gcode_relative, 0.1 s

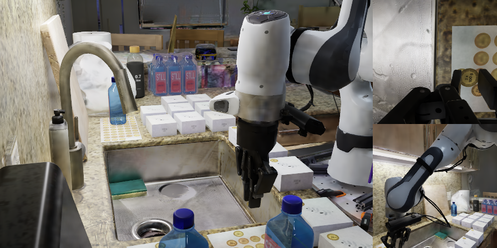R 478 195 76, 1 -1 -100, 16 99 0, 18. Camera 875 772 459, -39 -87 -32, -91 41 0

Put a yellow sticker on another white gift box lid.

G91 G1 X0.1 Y0.4 Z0.4 A0.0 B0.0 C0.0 S8.0
